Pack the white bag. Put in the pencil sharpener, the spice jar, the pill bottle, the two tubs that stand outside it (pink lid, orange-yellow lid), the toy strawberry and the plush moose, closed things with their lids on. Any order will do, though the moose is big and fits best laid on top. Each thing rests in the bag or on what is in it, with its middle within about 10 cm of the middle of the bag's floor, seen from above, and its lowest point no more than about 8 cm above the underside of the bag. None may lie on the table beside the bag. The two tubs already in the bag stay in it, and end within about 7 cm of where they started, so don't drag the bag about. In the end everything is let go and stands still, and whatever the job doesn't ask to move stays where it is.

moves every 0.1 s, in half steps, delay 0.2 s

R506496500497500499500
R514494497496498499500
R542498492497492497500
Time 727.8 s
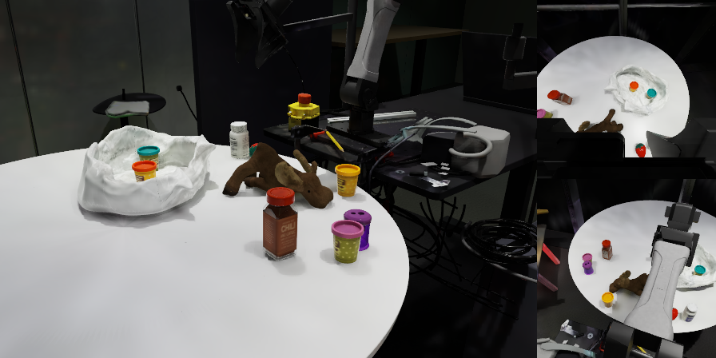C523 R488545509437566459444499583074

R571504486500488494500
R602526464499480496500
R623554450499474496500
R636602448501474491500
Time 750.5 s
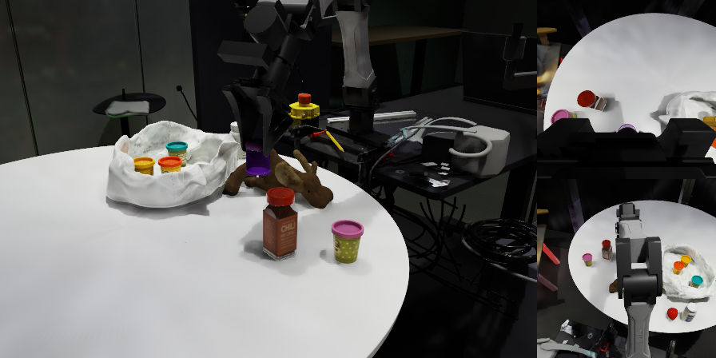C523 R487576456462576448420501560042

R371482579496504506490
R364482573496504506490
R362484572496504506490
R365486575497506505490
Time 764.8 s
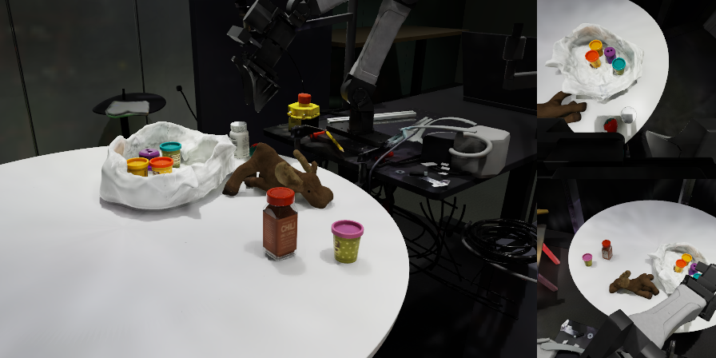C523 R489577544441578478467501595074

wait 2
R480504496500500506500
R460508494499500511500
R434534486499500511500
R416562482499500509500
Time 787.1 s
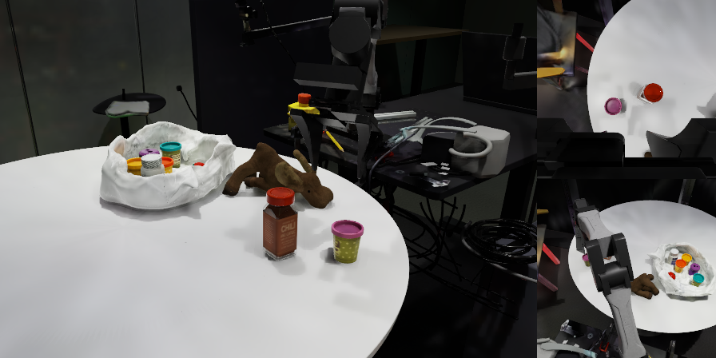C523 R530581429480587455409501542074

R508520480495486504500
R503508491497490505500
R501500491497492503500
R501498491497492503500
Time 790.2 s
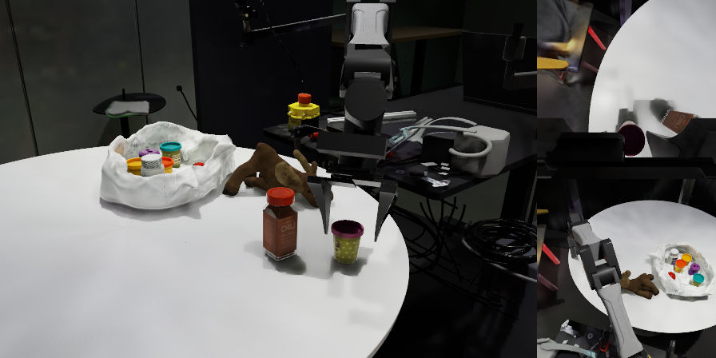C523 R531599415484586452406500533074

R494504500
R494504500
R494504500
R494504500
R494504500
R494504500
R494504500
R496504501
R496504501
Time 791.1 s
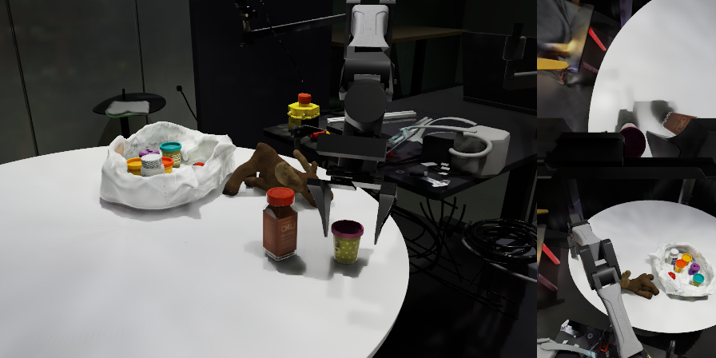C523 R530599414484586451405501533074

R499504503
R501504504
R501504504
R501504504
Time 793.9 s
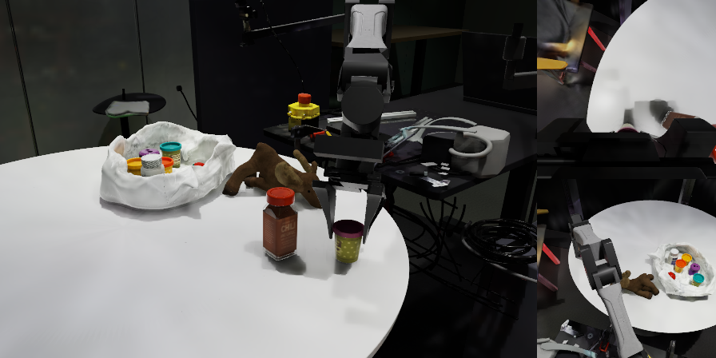C523 R529600418484587454406501534047

R387320627491558505490
R386332631490560508490
R388378631489560506490
R393424627491558505490
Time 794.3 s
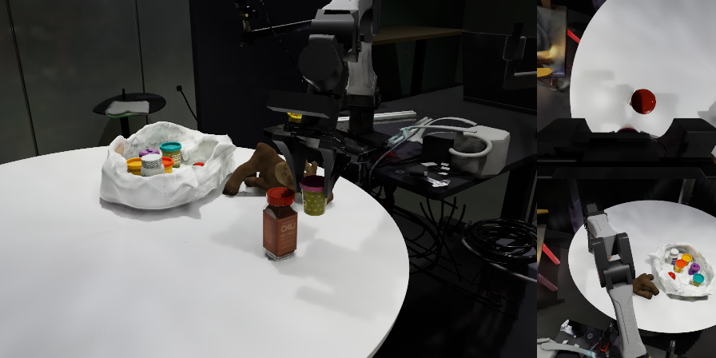C523 R512581436474587459417501556047

R396458630497558503490
R395466628495558504490
R392458625494558506490
R392446625491558510490
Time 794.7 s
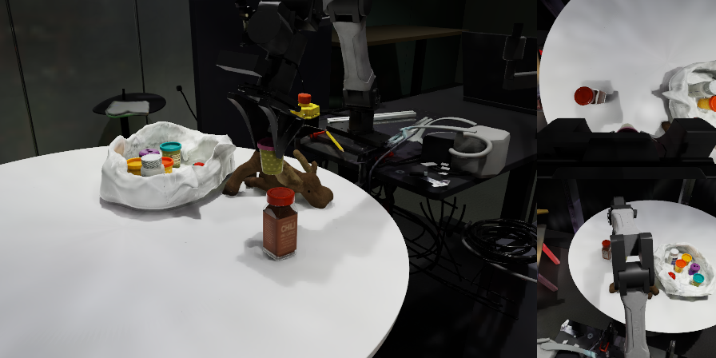C523 R495578457465589471436500577047

R392438625489558510490
R398442629492558509490
R400450629494556508490
R405460631497556505490
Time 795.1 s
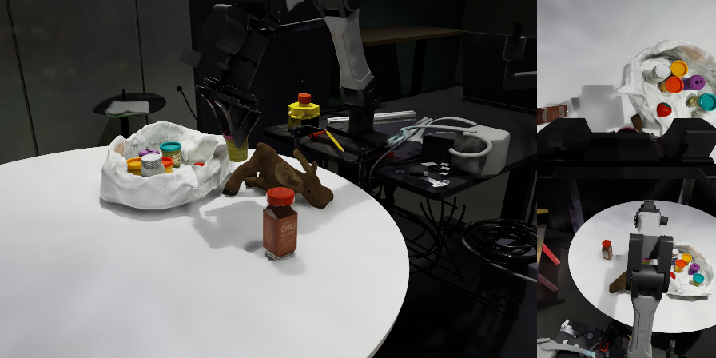C523 R477577478459589483461500592047

R407460626497554505490
R406460620498554507490
R404484590496546512490
R405518562493538517490
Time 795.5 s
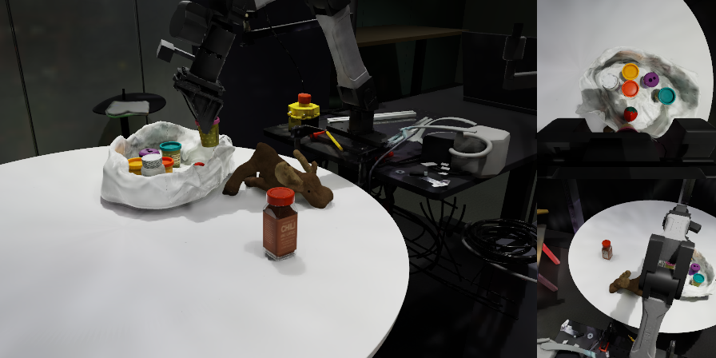C523 R462576500457590495488500599047

R434558531494524515490
R453578510494516515490
R474582498497510509490
R479576494497508509490
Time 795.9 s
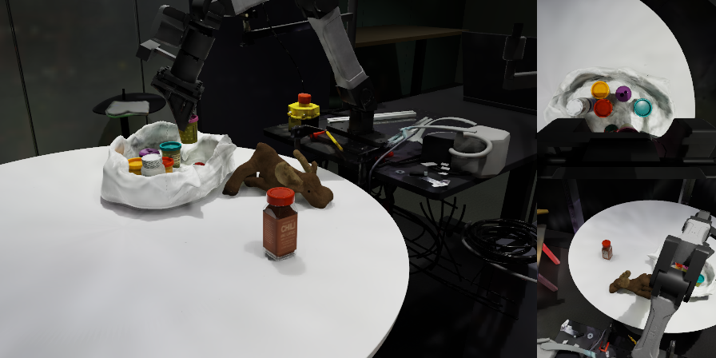C523 R453584510454589500502501600047

R481554494497506509490
R485538494497506509490
R485516494499506509490
R488506496498506507490
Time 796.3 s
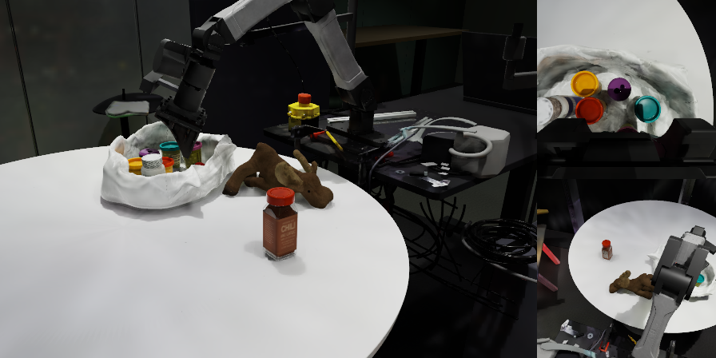C523 R454598511457590502502499600047

R488498496498506507490
R489498498498506507490
R491498497500506506490
R491498497499506504490
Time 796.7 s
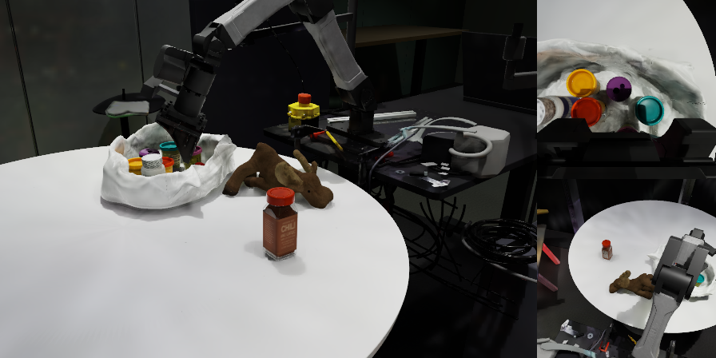C523 R454599511456590501503500600047

R491498499499506504490
R491498499499506504490
R493498498499504504490
R493498498
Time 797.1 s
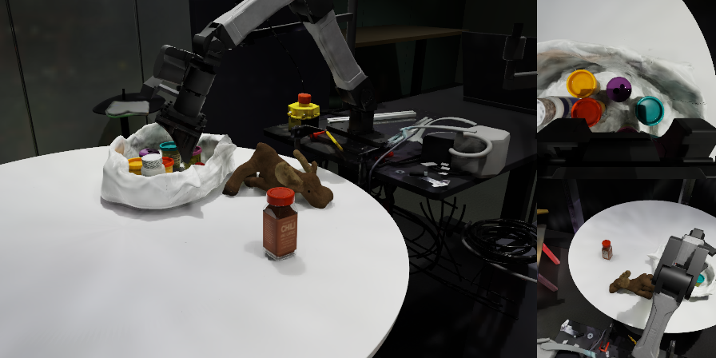C523 R453599510456590502503500600047

R496498499
hold
hold
hold
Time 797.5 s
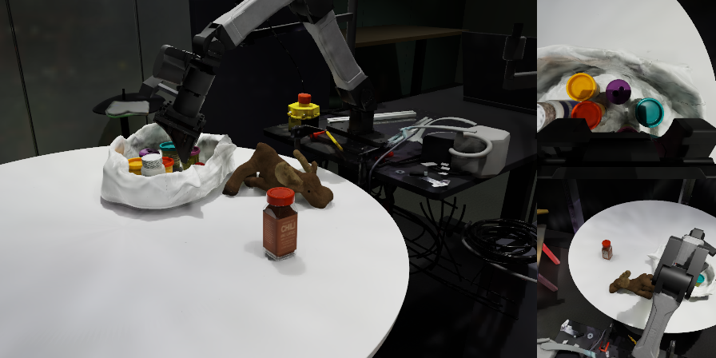C523 R452599510454589502505500600047

hold
R501498502500500500514
R502498499500500500514
R500498500500500500514
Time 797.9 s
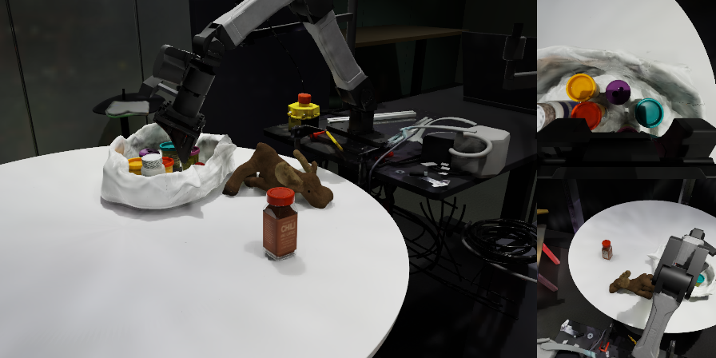C523 R452599510454589502505500600047

hold
hold
hold
hold
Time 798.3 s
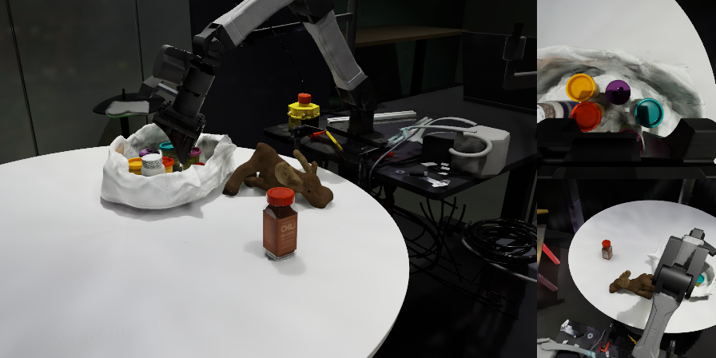C523 R452599511454589502505500600061

R502484499
R502470499
R504436499
R508402497
R519360475498496507508
R533332453498492511508
R563326418496484514510
R584332392497480516500
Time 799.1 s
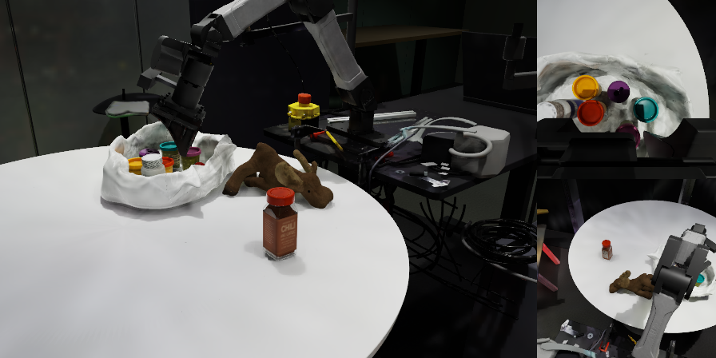C523 R454589509455589503504498600070

R600378378497478516500
R606422376499478515500
R600456376498480513500
R588470373497480516500
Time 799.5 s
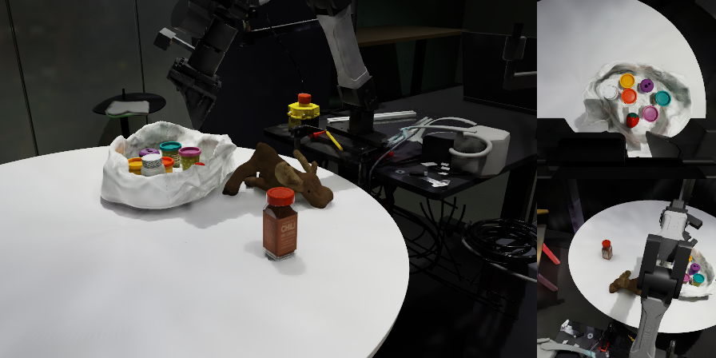C523 R467572487447585494489500599073

R586470374495480516500
R583472371493480517500
R581476365493480517500
R583484364494480515500
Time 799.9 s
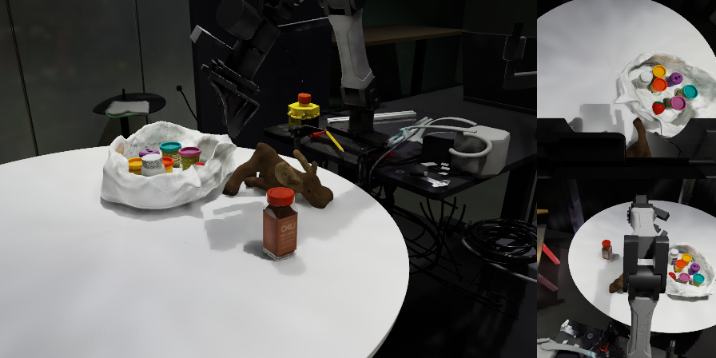C523 R484570466444581485474499597073

R585490370496480514500
R587492378500480513500
R581492388499480511500
R575494397498482511500
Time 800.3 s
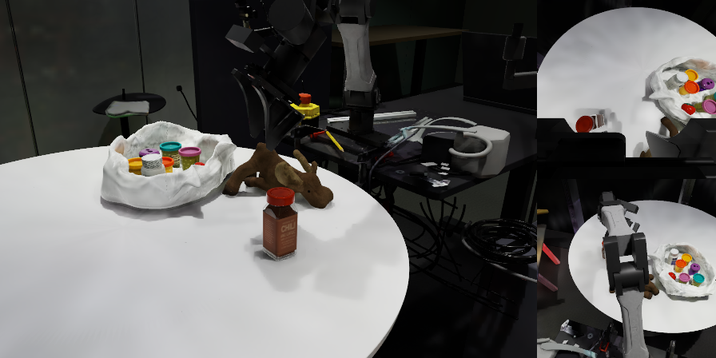C523 R499569442441576474460500592073

R552508423496488508500
R532520445496492508500
R513524475499498504500
R499520485499500503500
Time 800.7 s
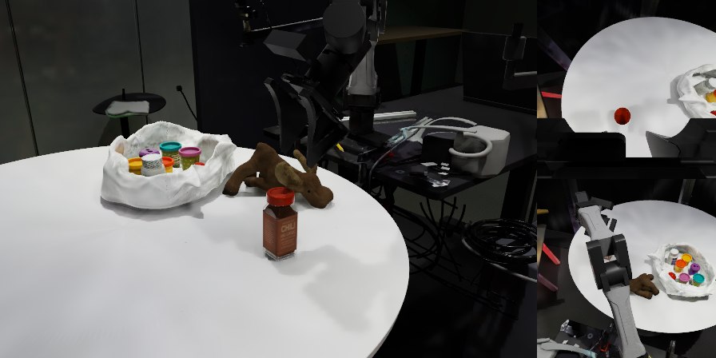C523 R512572427441573467451500587073

R496512493
R496510495
R497512499
R497508499
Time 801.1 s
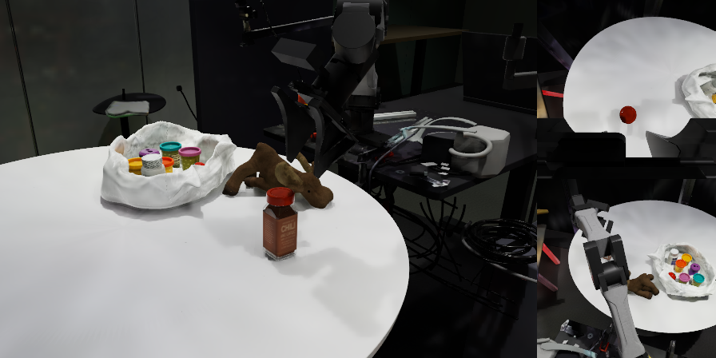C523 R512573426440572466450500587073

R497508499
R497510499
R497508499
R498508501
R500508500
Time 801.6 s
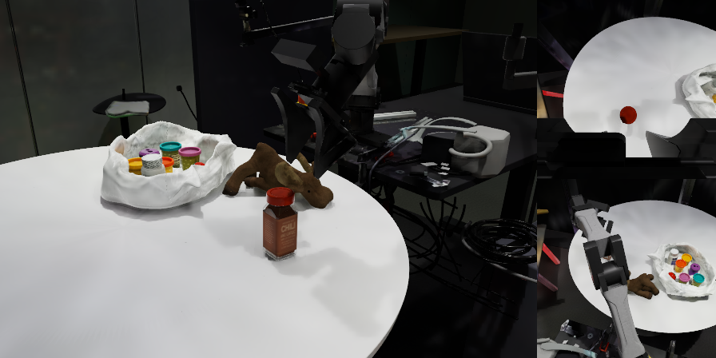C523 R512573425440572466451500587073

R498506501
hold
hold
hold
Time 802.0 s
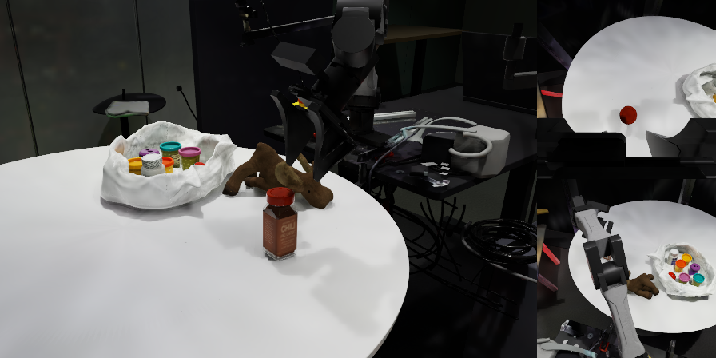C523 R512574425440573466451499587073

hold
R495504491
R490510482496498501500
R466532469494496502500
R445544457492494503500
R440554461494494502500
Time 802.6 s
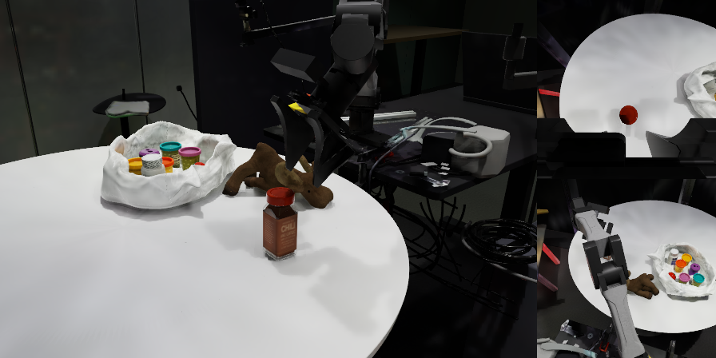C523 R511578424440573467451499587073

R448558465496492499500
R473536471494490500500
R493514473492490501500
R505496477492490501500
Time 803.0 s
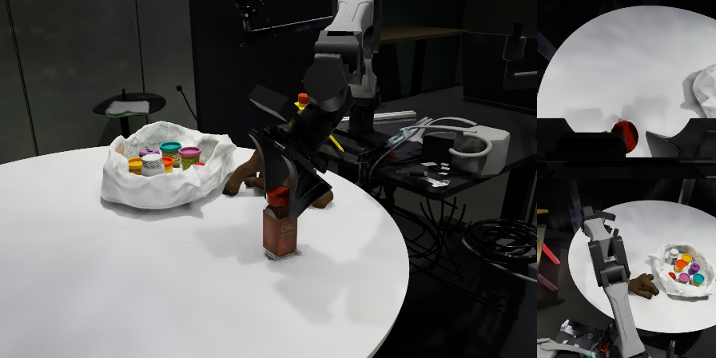C523 R501592423439574470453497588073

R509498489497490499500
R512498492499490498500
R513496494501492497500
R513494494499492498500
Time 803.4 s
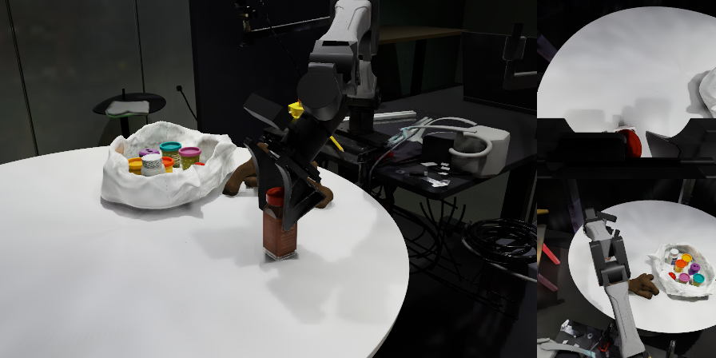C523 R500592421439572468452499588073

R511494494499492498500
R511494494499492496500
R511492494501492497500
R509492495499492498500
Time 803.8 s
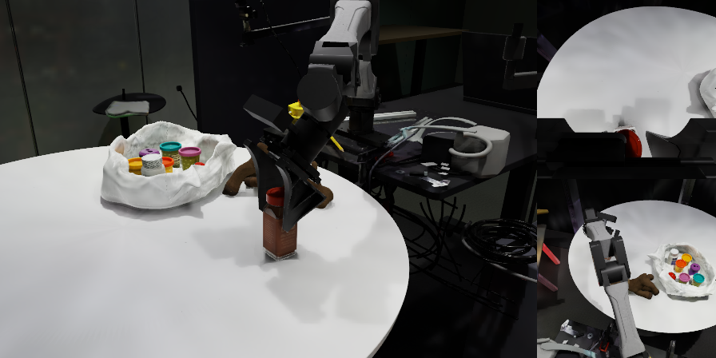C523 R501593421439572467452499588073

R507490496
R505490496
R503490497
R501490497
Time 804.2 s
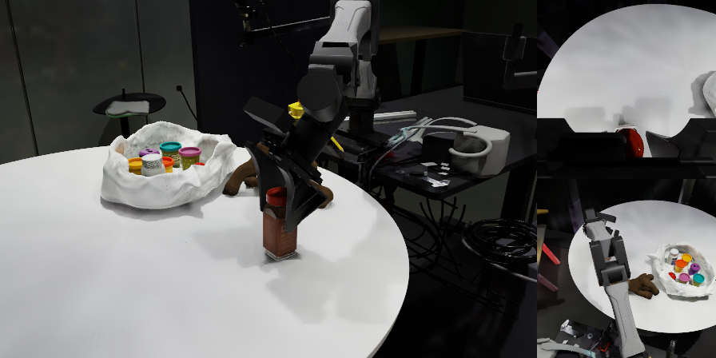C523 R501593421441573466449499586073

R501490497
R501490497
R499490498
R499490498
R500490500
R500490500
R500490500
R499488498
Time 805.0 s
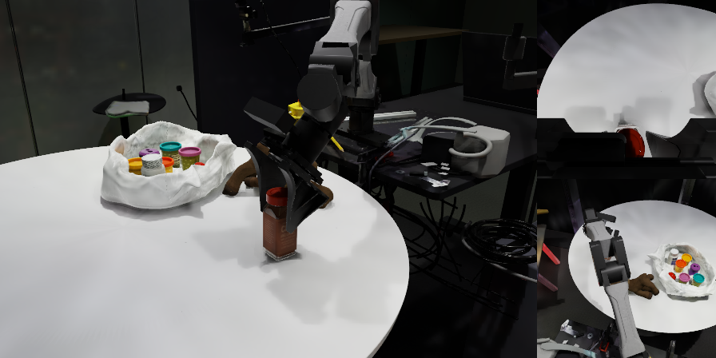C523 R501594421441573466449499586073

R499488498
R499488498
R499488498
R500490500
R502492499
R500498500
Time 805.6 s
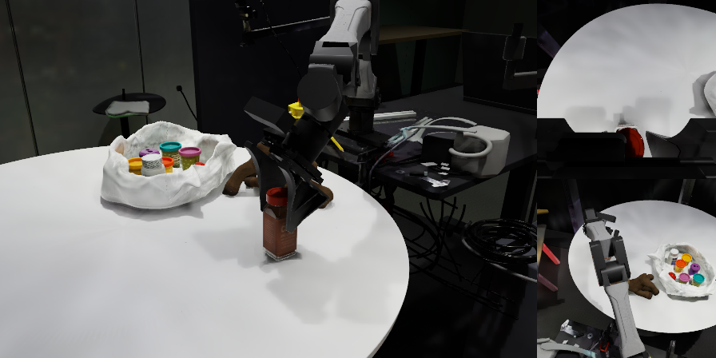C523 R501593421441573465449499586073

hold
R501506502
R501506502
R501506502502502499460
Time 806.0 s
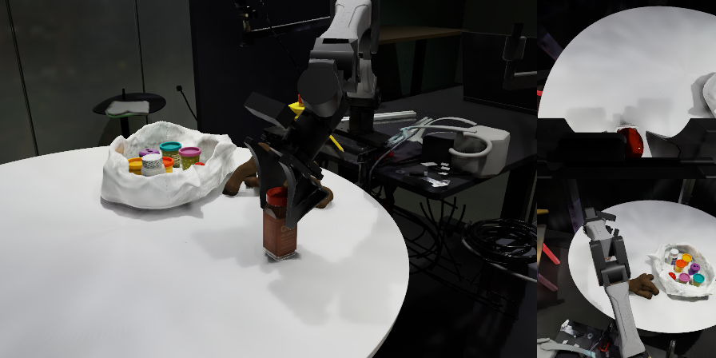C523 R501591420441572465449500586073

R501506502502502499460
R500504500502502499460
R501506502502502499460
R501504502502502499460
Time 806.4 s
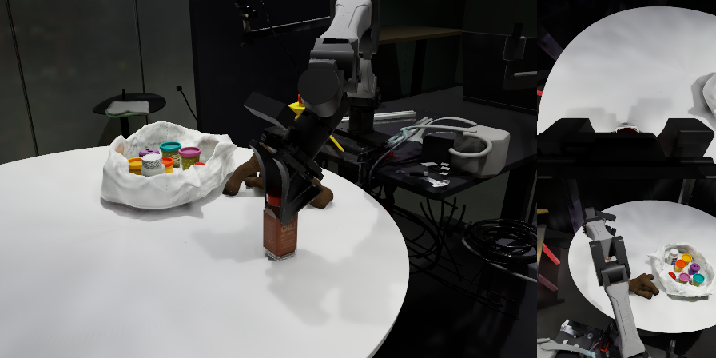C523 R502591420441572465449500586041

R501504502502502499460
R501504502502500499460
R493480504498504501490
R488456508494506502490
R469422538495516504490
R448388564493526504490
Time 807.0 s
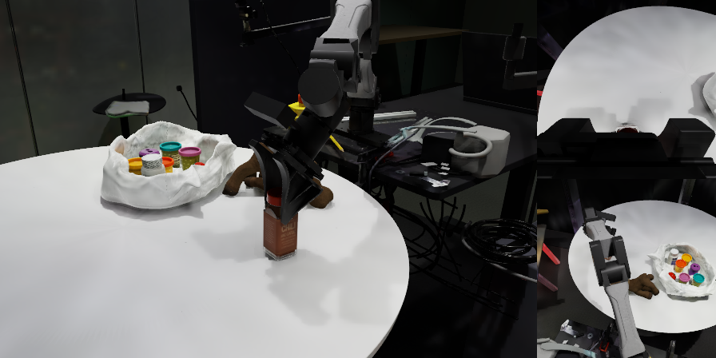C523 R502591421441573465449500586041

R422342600491540505490
R390306626486552509490
R373308648487560511490
R370328660487562511490
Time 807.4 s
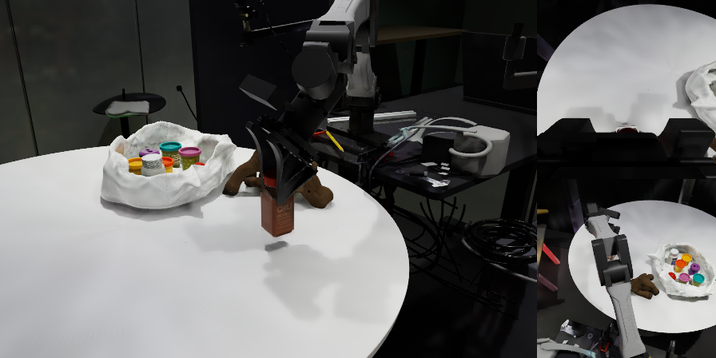C523 R496580431439575474460498591041

R385388665494562508490
R398444667501558504490
R404478661503558501490
R406494658503556501490
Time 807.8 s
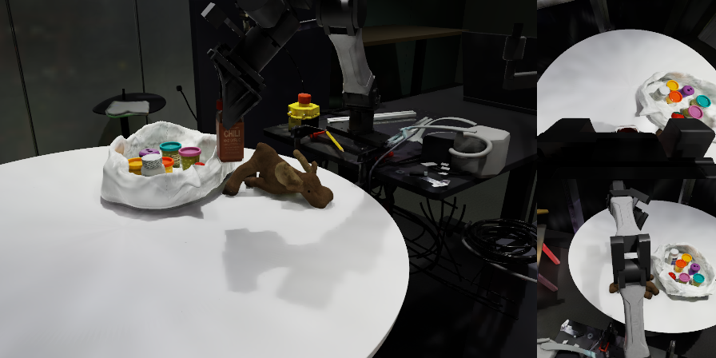C523 R476559455430571492490502599041

R405500644501554502490
R404496627496550508490
R416514594494538508490
R429540564496526508490
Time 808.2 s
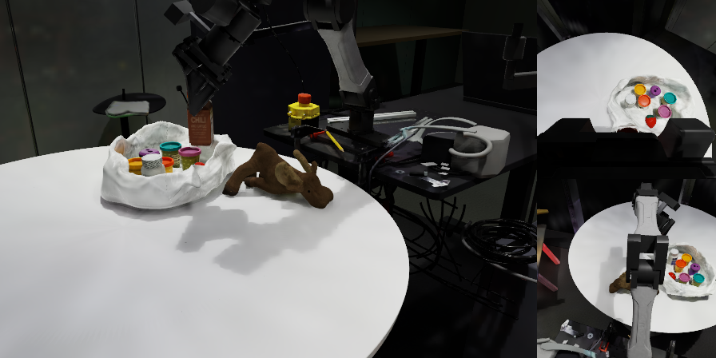C523 R461561477432572513517499598041

R458554537499514503490
R477550520500508500490
R484530503
R482516498495502504490
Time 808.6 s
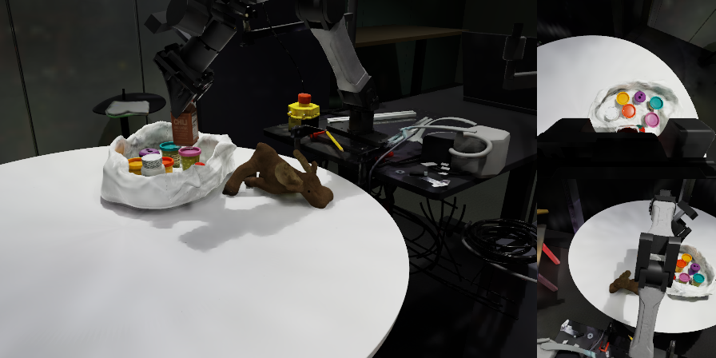C523 R455568487435573521528496596041

R482512496496502506490
R482512498496502506490
R484514497495502504490
R485514499
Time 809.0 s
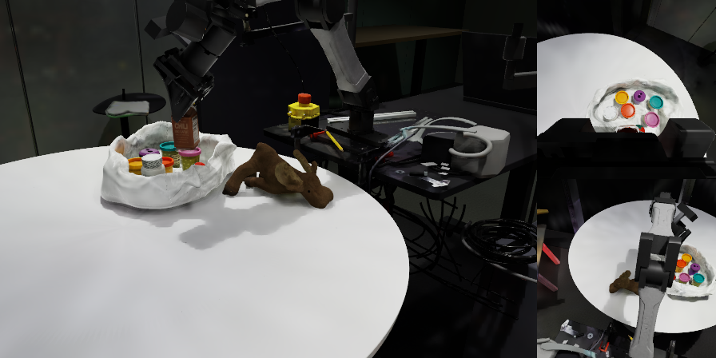C523 R455569487435573521528497596041

R489508498
R489504498
R492502501
R494502502
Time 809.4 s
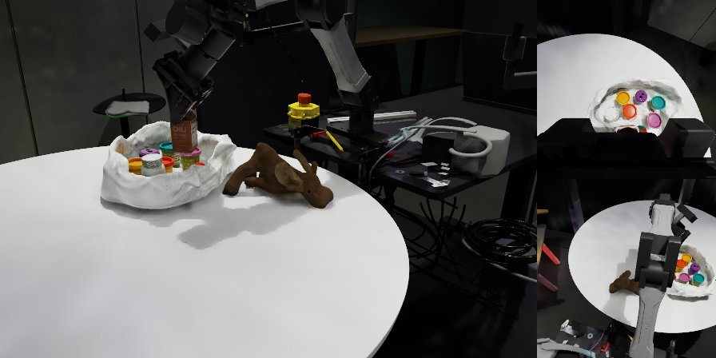C523 R454570486434573520528498596041

R499502503
R501504502
R503504501
R504504501
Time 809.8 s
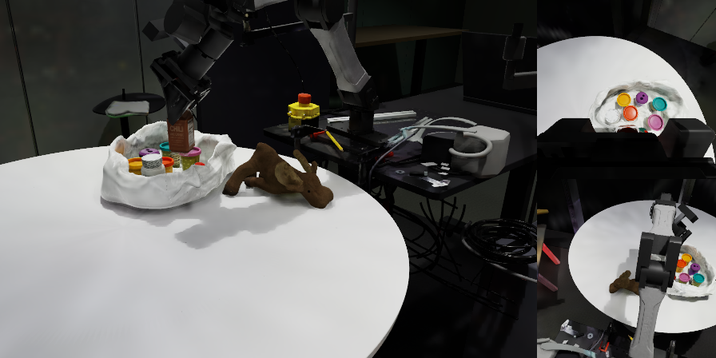C523 R453570487434572520528499596041

R503502501
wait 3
R494506496499500503490
R487512492496500506490
R484542491494500508490
R484568491494500508490
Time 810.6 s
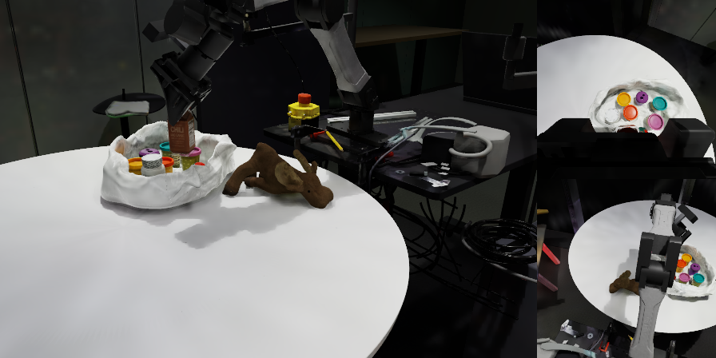C523 R453571486434572520528500596041

R489578493496500506490
R489568493496500506490
R486548490496500506490
R489544493
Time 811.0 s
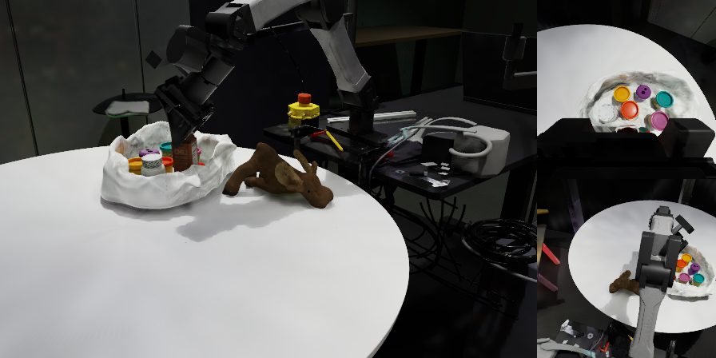C523 R454584488435573521528498596041

R492534496499500503490
R497532499
R504524499
R503522497
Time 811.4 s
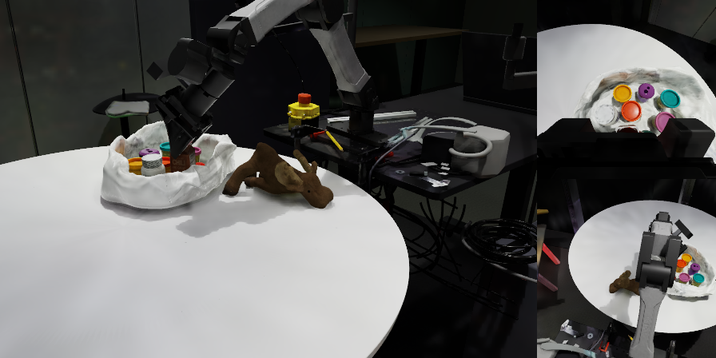C523 R453588488433572520529500596040

R505520496
R503516495
R503516495
R503516495
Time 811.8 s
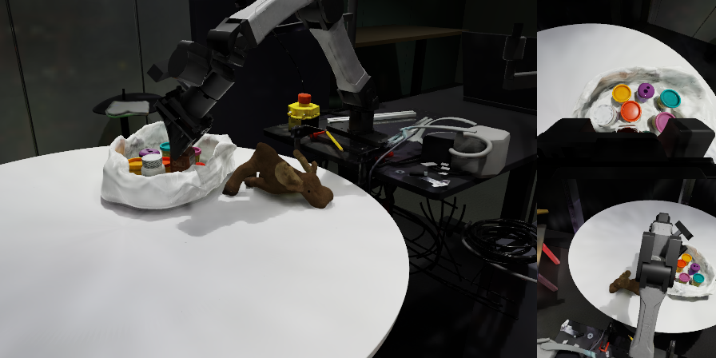C523 R453589488433572520529500596040

R503514497
R503510497
R503506497
hold
hold
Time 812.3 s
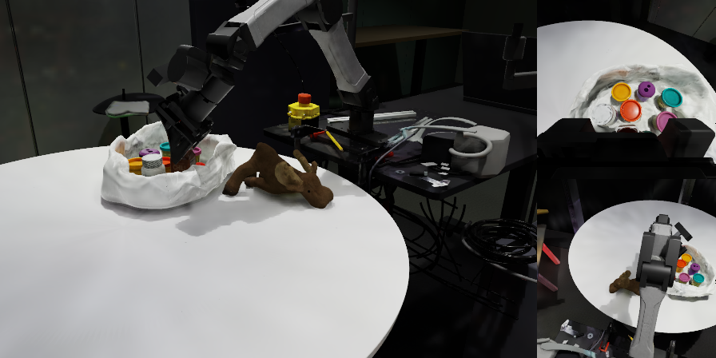C523 R453591488434572520529499596040

hold
R500500500502500499516
R500500500502500499516
R500500500502500499516
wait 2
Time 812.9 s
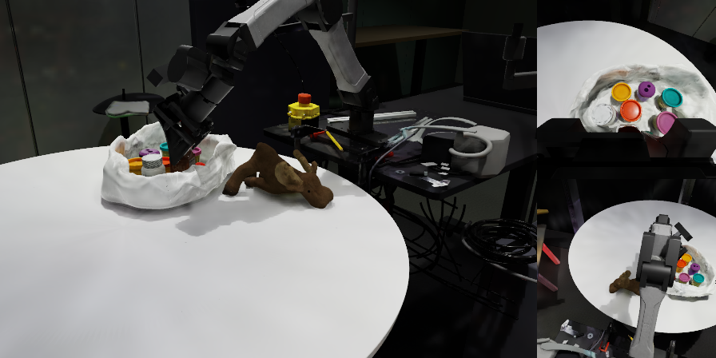C523 R453591488434572520529500596057

hold
hold
R504482501
R507464502
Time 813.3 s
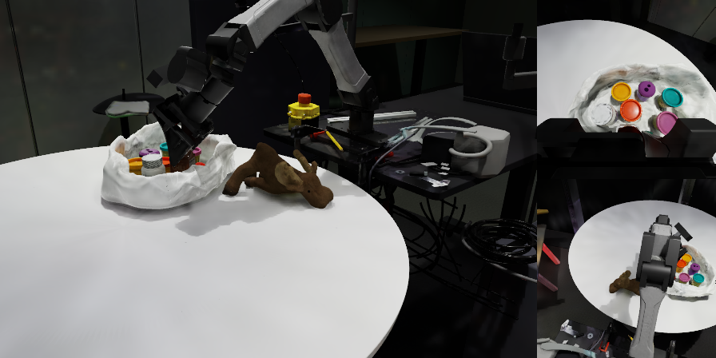C523 R453591488434572521529499596056

R525428498498502501500
R540396495
R581368490496506499516
R613344489492510501516
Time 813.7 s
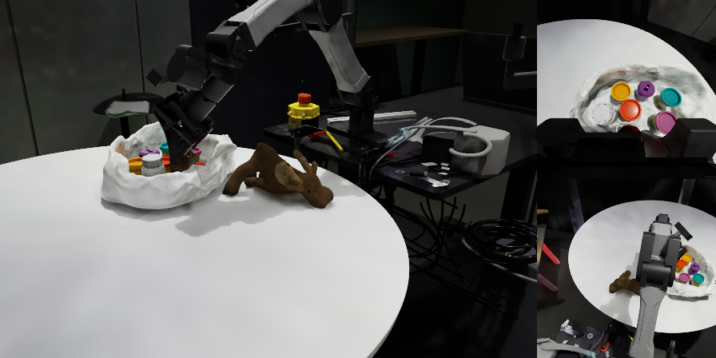C523 R455589487436573521529498596056

R651362498492514496509
R675396511493518492500
R685440522496522487500
R689476534501524483500
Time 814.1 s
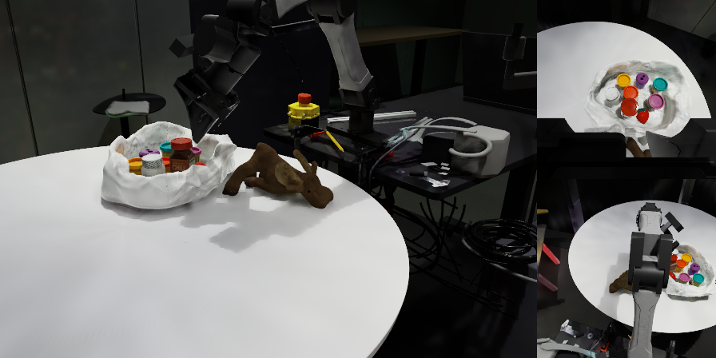C523 R473572481437575518530502595073

R675496538502522482500
R661498532501522485500
R618504524496518489500
R582512517494516494500
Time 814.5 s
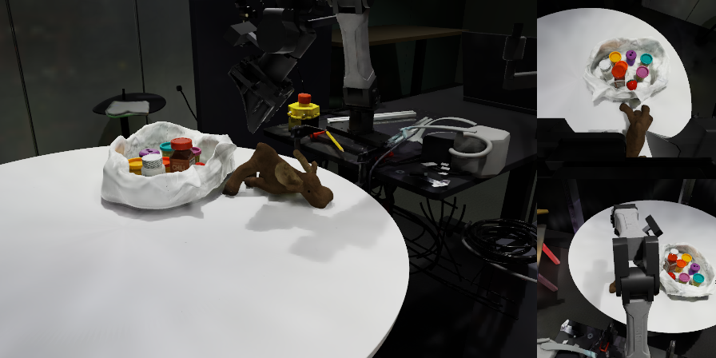C523 R500572480444580523536498593073

R547514520494512496500
R525512525497510497500
R513498521495506497500
R509488514494504500500
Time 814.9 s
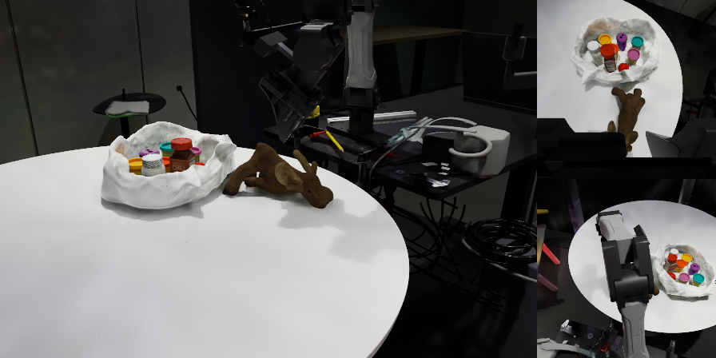C523 R510576481447581526540496592073

R507482508492504501500
R504480507492502501500
R505480509492502501500
R505480509492502501500
